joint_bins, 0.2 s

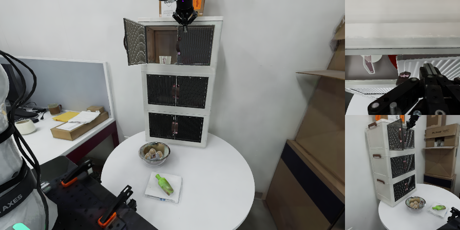R joints 11 13 -15 -88 28 140 143, 783 5 758, 65 24 -72, 34 -94 -1, 0. Camera 15 -368 625, 80 46 -39, 50 -86 2

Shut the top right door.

128 129 128 129 128 128 128 0
